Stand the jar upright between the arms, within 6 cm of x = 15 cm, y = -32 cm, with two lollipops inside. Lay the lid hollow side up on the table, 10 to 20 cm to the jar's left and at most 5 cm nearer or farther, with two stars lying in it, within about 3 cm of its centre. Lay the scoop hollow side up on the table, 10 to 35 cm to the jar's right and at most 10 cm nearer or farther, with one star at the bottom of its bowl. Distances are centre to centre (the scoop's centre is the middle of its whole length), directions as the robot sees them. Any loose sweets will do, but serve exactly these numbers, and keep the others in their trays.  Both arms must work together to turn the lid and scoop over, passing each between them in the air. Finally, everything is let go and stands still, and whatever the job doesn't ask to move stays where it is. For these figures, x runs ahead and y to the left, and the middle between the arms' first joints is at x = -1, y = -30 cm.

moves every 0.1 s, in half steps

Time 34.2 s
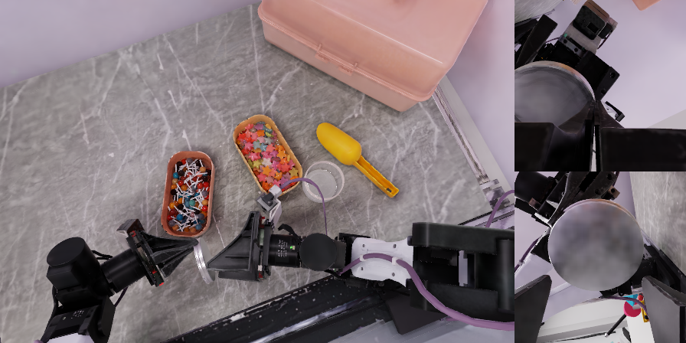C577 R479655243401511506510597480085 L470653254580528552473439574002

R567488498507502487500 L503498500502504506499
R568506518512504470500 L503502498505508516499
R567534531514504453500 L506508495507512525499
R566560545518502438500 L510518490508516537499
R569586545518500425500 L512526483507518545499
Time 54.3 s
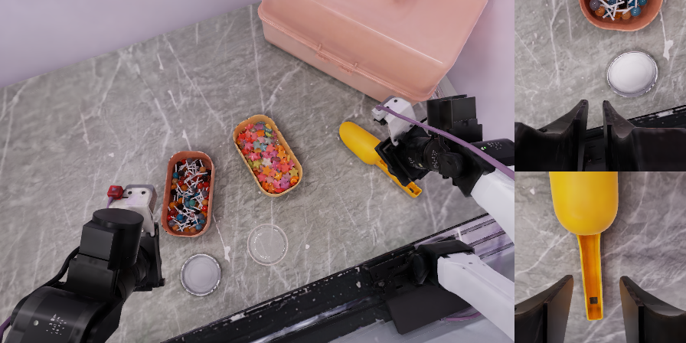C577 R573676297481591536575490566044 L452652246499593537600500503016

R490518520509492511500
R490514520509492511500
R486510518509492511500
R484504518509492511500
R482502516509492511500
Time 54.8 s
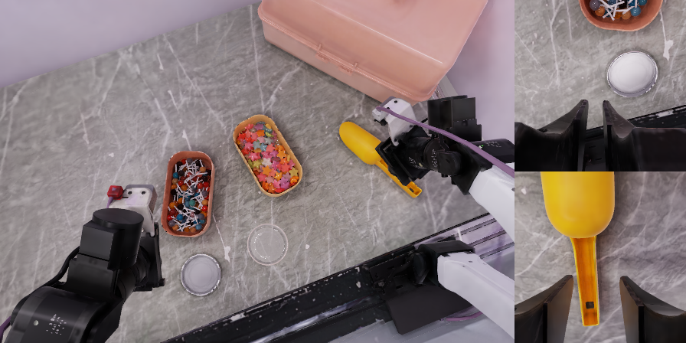C577 R574678298481592535574490566044 L452652246499593537600500503016

R483502514509494511500
R483502514509494511500
R484500512507494509500
R489498511506496508500
R493496508505498503500
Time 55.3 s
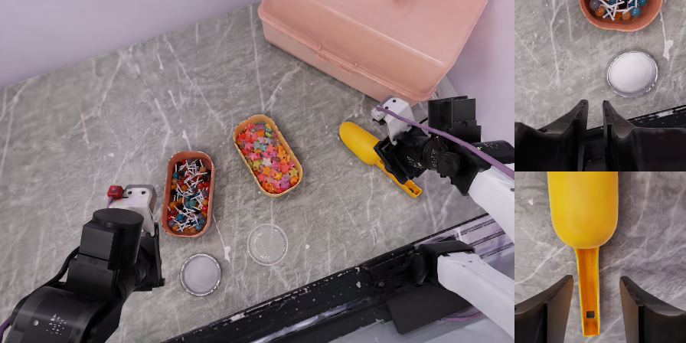C577 R572678300476589538573491568044 L452652246499593537600500503016

R498498504
hold
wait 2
R503504495497500500500
R507510492496500498500
R507520487490500497500
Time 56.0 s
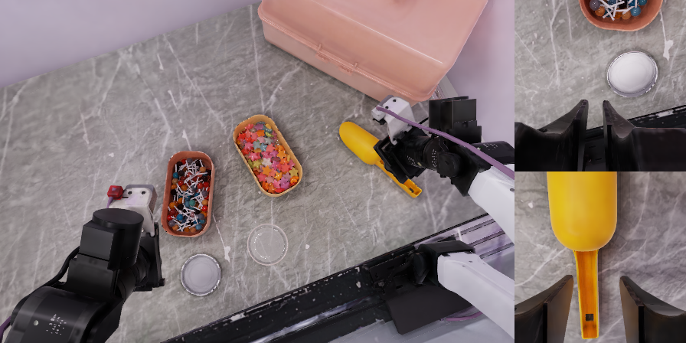C577 R572678300475589538573491568044 L452652246499593537600500503016

R508528484485500497500
R506526485486500498500
R506526485486500498500
R505522486488500497500
R503522488486500498500
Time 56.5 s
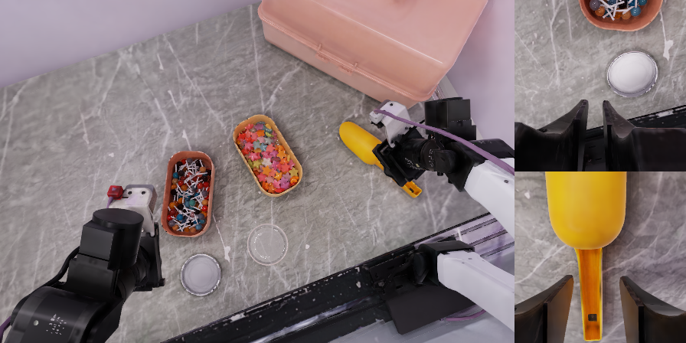C577 R573682298476592532573495568044 L452652246499593537600500503016

R502524486486500498500
R503522488486500498500
R501520489489500499500
R503516490490500497500
R502510493494500499500
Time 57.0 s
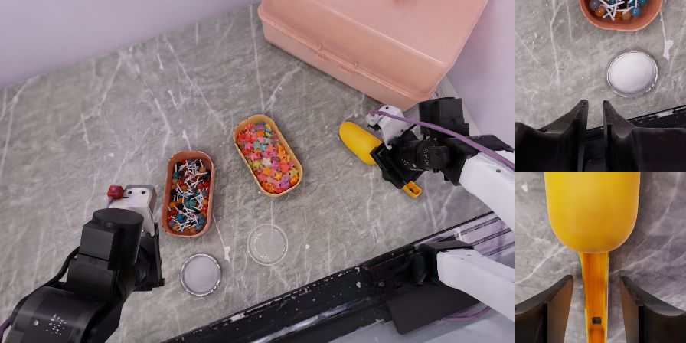C577 R573685296477594526573499569044 L452652246499593537600500503016

R502506496
R502504496
R501504494
R501504494
R501504494
R501504494
R501502494
R502502496
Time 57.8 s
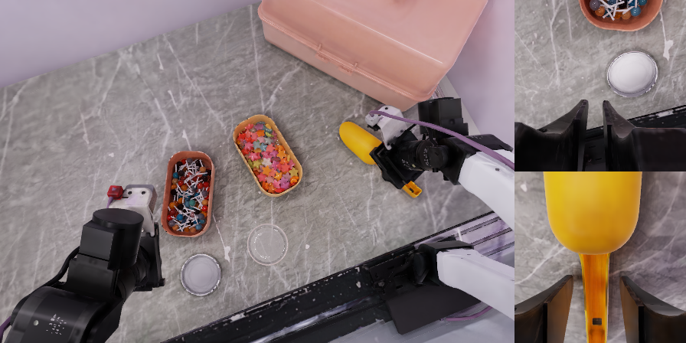C577 R573686296477594525573499569044 L452652246499593537600500503016

R502500496
hold
R500500497
R500500497
hold
R500500497497500500460
R500500497499500498460
R500500500500500500468
R500500500500500500479
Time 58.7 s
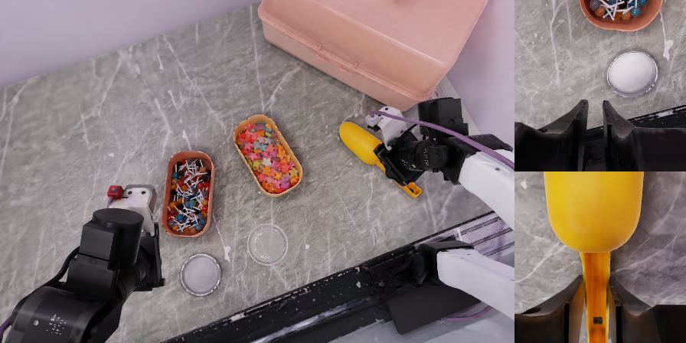C577 R573686295477594525573500569022 L452652246499593537600500503016

R500500500500500500479
R500500500500500500479
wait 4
R500492503504500499490 L504498502499500496530
R499482508508500501490 L505498503501498492530
R497462515520500502490 L515494509502498480521
R496442524528500503490 L520492515504496469500
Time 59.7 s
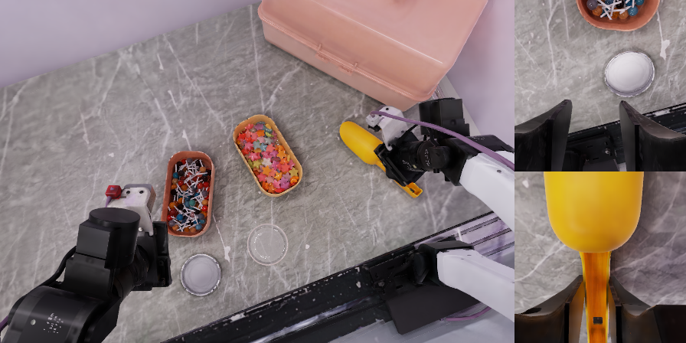C577 R573685295477594525573499569022 L452652246501593536600497504046

R484422528531502511490 L530488519505496458500
R471414525526504517490 L538484523509498450500
R450416514511506527490 L547484524510500444500
R432414507499508534490 L551482523512500440500
R442436504495506529490 L543480520510500454500
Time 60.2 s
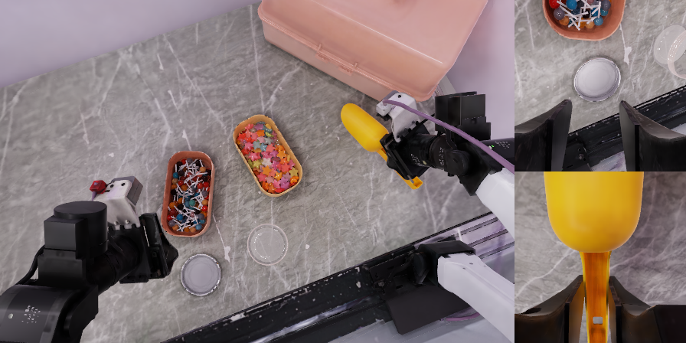C577 R568671298469588536574499567022 L457652250525589539595469508046

R434440493489508534490 L544476521511500453500
R429442484481508538490 L546470523513500452500
R437448488483508534490 L538476519511500459500
R426444489481508538490 L539474520511498453500
R421446486476508541490 L543470522513500449500
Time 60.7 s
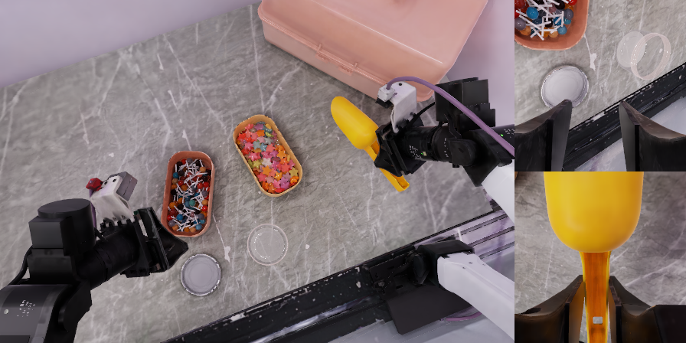C577 R558664296455585529576519563022 L462651253544579542585448509046

R432454487481506535490 L538472519512500457500
R425452488481506538490 L539466520513500455500
R416452484479508542490 L544462524515500450500
R401450484474508548490 L545462525514498440500
R394448484472510552490 L547462527515498438500
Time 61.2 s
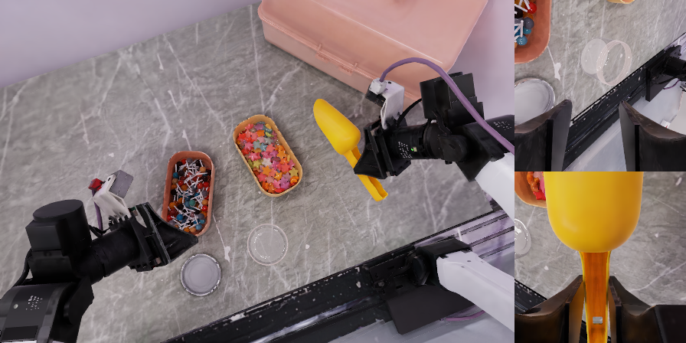C577 R546659291440578517572543555022 L467650256561564546568427511046

R390448489473510554490 L548454529516498436500
R387446492476512557490 L547448531518500435500
R386448490476510557490 L546446533519500434500
R388452486473510557490 L543444532521500436500
R389450488473510557490 L541444534521500436500
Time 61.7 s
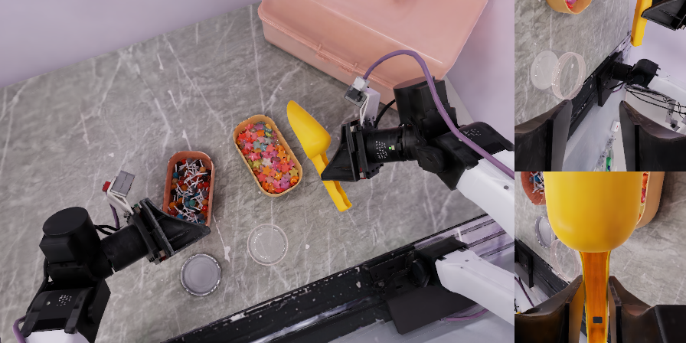C577 R528655286422562508560570539022 L474649260576538552538408512046

R389446491473510559490 L541440534521500436500
R390444492473510559490 L539438530523502442500
R389438495476510560490 L537434524524502446500
R389432495477510561490 L532432515527504456500
R389426495478510563490 L526432507527504466500
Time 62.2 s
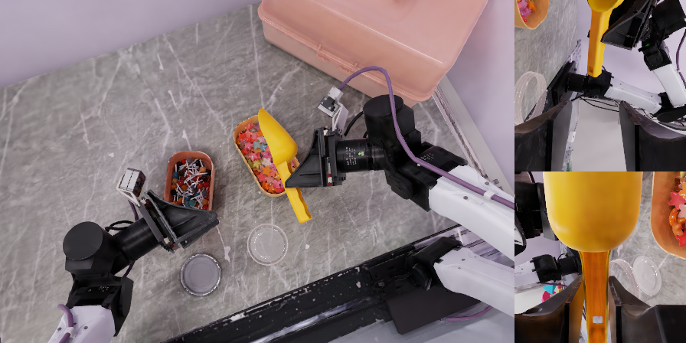C577 R512653282410543503543588520022 L479648265581514557509401512046

R396424497481510560490 L518438501524504479500
R409420500486512557490 L513450497521504488500
R424420506492512552490 L509466495515504493500
R449424512499512541490 L509478495510504497500
R457432513501512537490 L509486495506504498500
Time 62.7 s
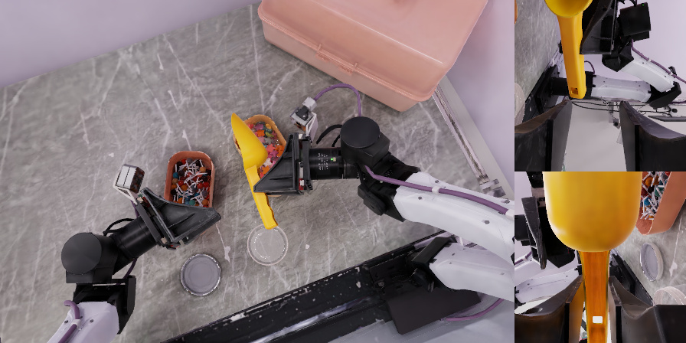C577 R497650279403523501523597503022 L480641266581502558501400503046

R463438508503510533490 L509490495504504499500
R464448503501508530490 L508492494
R468456502501508527490 L505494496
R474454503503508526490 L503496498
R481456505506508523490
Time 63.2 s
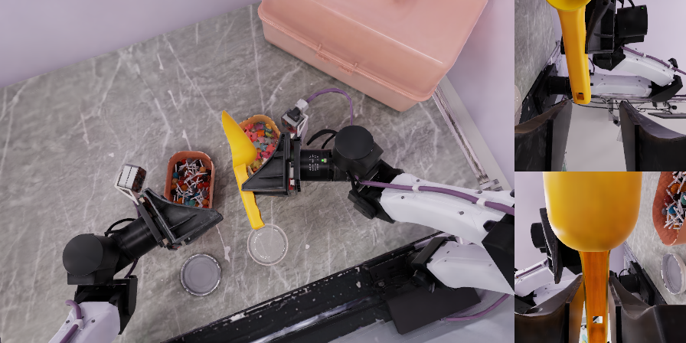C577 R492646278401513504513599497022 L481640266582501557500400502046

R481458502504508522490
R481458502504506522490
R480462500503506520490
R484464502505506519490
R490462503506506518490
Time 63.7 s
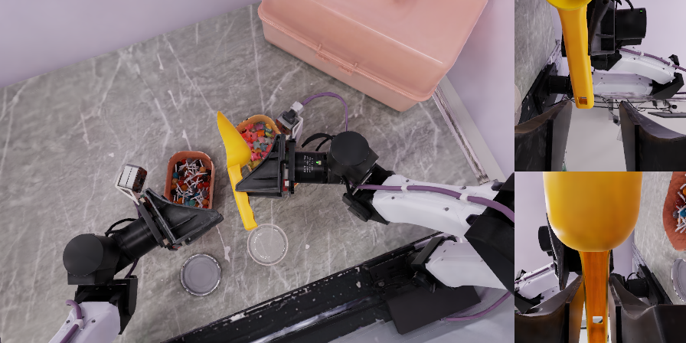C577 R489645278400509505508599494022 L481640266582501557500400502046

R494462505508506517490
R495464504508504514490
R494468502508504514490
R494470502508504514490
R496470501509504511490
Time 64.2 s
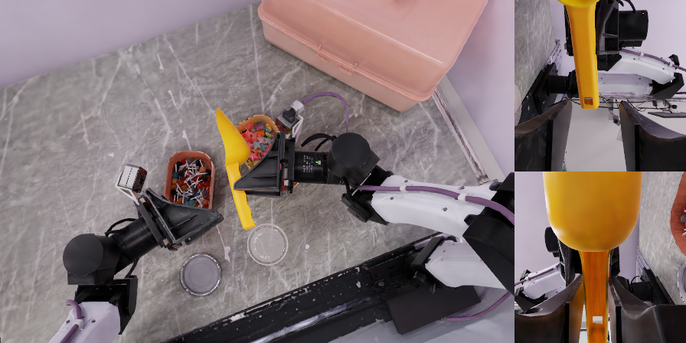C577 R488643278400505506505600496022 L481640266582501557500400502046

R498478501507502509490
R500486503505502506490
R501488502
R500494500
hold
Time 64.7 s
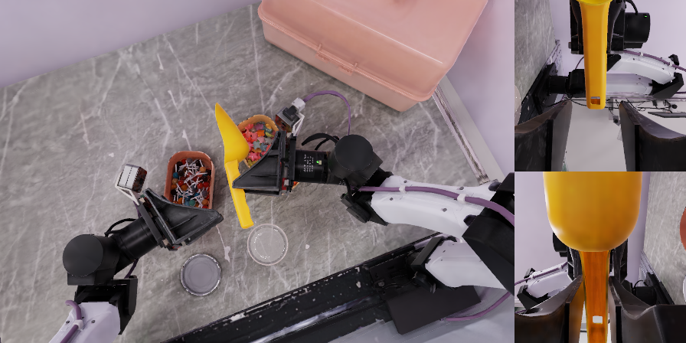C577 R488641279400501507501600498022 L481640266582501557500400502046

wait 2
L504502505500502500500
L510502510500504500500
L522502516
L529502521500506500500
L523502523
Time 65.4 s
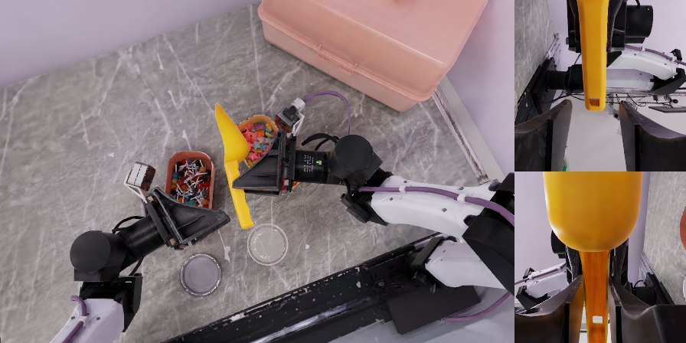C577 R488641279400501507501600498022 L485640265585501553500400502046

L518502524
L514502525
L517502525500494500500
L517504528500492500500
L508504527500492500500
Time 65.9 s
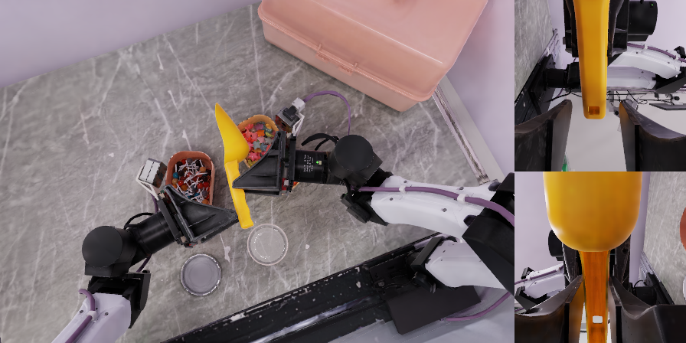C577 R488641279400501507501600498022 L489640265586501551500400502046

L507502528500492500500
L508502529500492500500
L509500528503492500500
L507504525500492500500
L500504523500492500500
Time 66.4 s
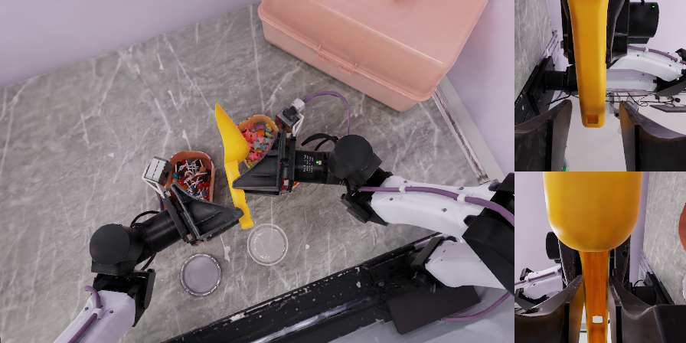C577 R488641279400502507502600498022 L491640266586501551500400501046

L497502522500492500500
L497502522500494500500
L496502521500494500500
L496502518
L497502512
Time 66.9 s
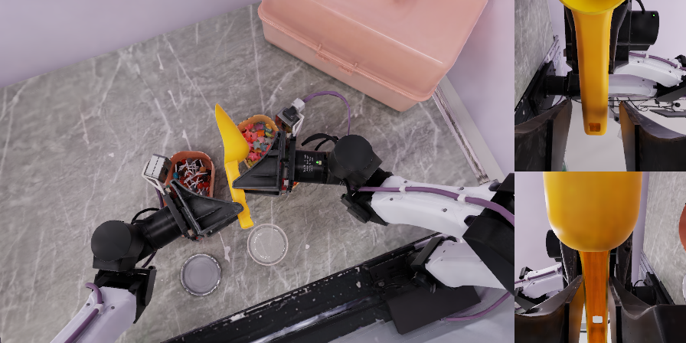C577 R488641279400502507502600498022 L491641268585502553501400502046

L498500507
L498498504
hold
L500496500
hold
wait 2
